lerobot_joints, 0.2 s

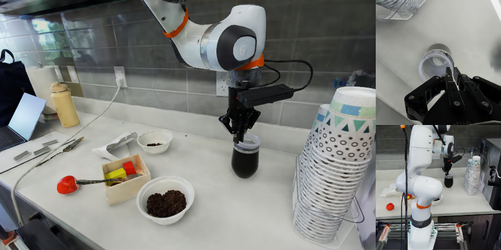R joints -24 14 6 -121 0 137 -74, 560 -178 146, 5 1 -100, -81 59 -3, 8. Camera 59 -323 425, 76 50 -41, 53 -85 -4
{"j1.pos": -23.7, "j2.pos": 13.9, "j3.pos": 5.8, "j4.pos": -120.5, "j5.pos": 0.3, "j6.pos": 137.1, "j7.pos": -73.7, "grip.pos": 10}

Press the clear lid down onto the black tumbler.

{"j1.pos": -23.1, "j2.pos": 12.0, "j3.pos": 5.4, "j4.pos": -124.7, "j5.pos": -1.4, "j6.pos": 142.0, "j7.pos": -71.6, "grip.pos": 0}
